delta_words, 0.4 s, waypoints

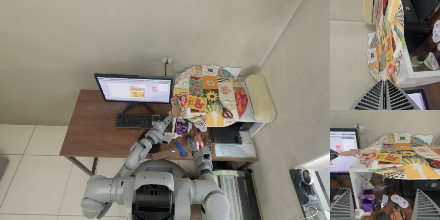R 235 1088 475, 0 37 93, 100 0 0, 119. L 70 1059 624, 55 23 80, -13 97 -19, 2. Camera 1400, 2 84 54, 100 -2 0

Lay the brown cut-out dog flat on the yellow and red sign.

L right 95 down 8 away 64 cw 6 close 2
